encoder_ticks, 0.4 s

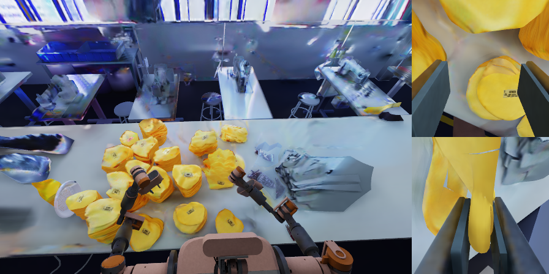R joints 150 -92 -139 -61 -3 135 16, 472 -318 152, -4 -74 -67, 9 -67 73, 10. L joints -130 -77 115 -124 -44 138 -89, 449 351 321, 16 -9 -98, 58 -80 17, 42. Camera -68 76 1349, 67 -3 -74, -4 -100 0
3751,1006,467,1348,2016,3581,2234,10,564,1174,3354,639,1545,3615,1036,42

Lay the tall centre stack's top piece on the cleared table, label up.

3738,965,436,1407,2029,3539,2269,0,564,1174,3354,639,1545,3615,1036,42
